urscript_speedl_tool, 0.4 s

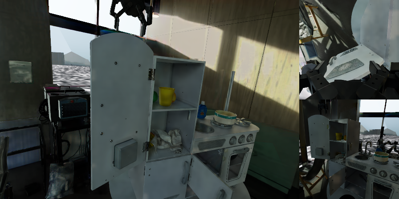R -80 -120 562, -9 99 6, 92 6 38, 85. Camera 780, 2 21 98, 100 -8 0

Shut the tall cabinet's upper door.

speedl(in_tool([-0.003, 0.005, 0.030, -0.07, -0.10, 0.00]), a=5)
rq_move(121)
